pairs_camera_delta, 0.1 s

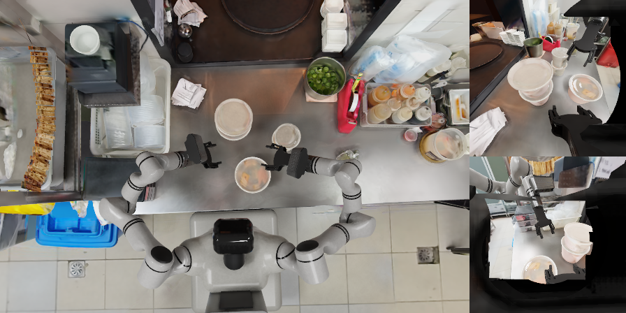R 121 -1 1375, -72 -14 68, 26 -96 7, 62. L -74 -8 1402, 59 -10 80, 29 95 -10, 62. Camera 1537, 1 -10 -100

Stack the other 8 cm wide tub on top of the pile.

R: position x=+10 y=+32 z=+9 rotation rx=+0.4 ry=-3.9 rz=+3.3 | L: position x=+16 y=+28 z=+7 rotation rx=+1.3 ry=+4.9 rz=+1.0
